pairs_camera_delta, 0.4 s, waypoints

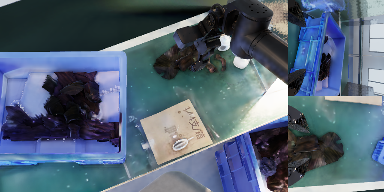R 137 -120 1174, -32 35 88, -41 -89 20, 61. L -260 268 871, -24 -78 57, 96 -26 6, 92. Camera 1101, 0 -32 -95

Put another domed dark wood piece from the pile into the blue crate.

R: position x=+0 y=+7 z=+14 rotation rx=+0.3 ry=+0.1 rz=+1.6 grip=-8
